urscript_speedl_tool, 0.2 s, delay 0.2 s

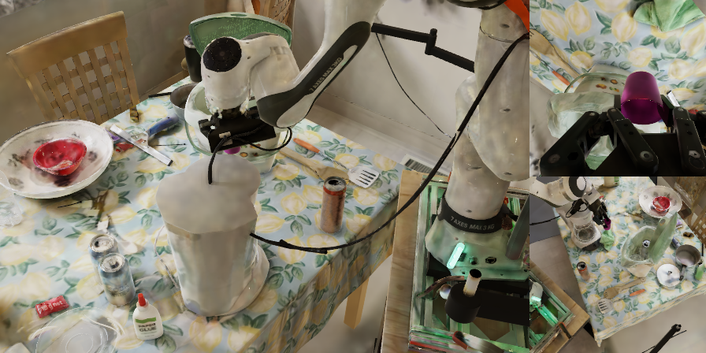R -77 787 1030, -1 88 47, -96 13 -25, 49. Camera 1058, 0 66 75, 100 0 0

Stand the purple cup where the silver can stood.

speedl(in_tool([0.075, -0.096, 0.073, -0.20, -0.04, -0.38]), a=5)
rq_move(231)
